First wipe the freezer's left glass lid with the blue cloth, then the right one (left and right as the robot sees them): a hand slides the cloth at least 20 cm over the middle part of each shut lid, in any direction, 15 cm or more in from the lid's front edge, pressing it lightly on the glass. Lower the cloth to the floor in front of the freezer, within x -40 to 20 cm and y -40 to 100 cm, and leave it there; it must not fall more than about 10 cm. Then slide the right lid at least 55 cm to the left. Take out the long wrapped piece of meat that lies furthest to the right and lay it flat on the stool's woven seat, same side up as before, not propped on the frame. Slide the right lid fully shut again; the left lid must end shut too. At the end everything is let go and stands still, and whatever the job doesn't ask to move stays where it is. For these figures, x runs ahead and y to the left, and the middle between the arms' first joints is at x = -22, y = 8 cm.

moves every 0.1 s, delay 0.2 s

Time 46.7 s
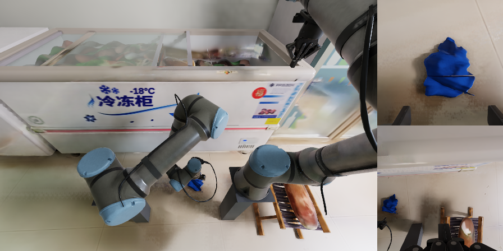C546 R609572412504599510600496499000 L512756365507597523596500472088

R428502533
R428501534502499498500
R428501534
R428501534502499498500
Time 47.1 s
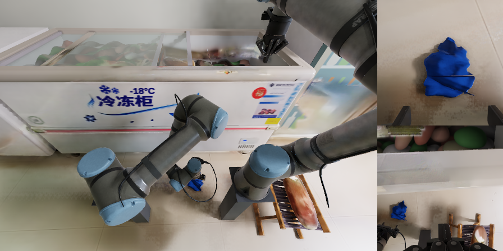C546 R583572424507599511600493499000 L512756365507597523596500472088

R428501534502499498500
R428502534502499498500
R427501534502499498500
R427501534
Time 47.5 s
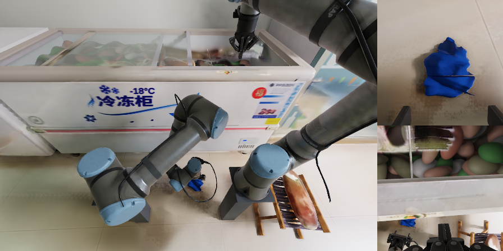C546 R557573436509599513600491501000 L512756365507597523596500472088

R427501534502499498500
R428502533502499498500
R428502533502499498500
R430504532501499498500
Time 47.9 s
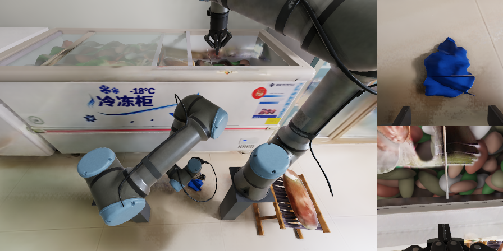C546 R531574448511598515599488501000 L512756365507597523596500472088

R431506532501500498500
R439513528
R445518526
R455522521
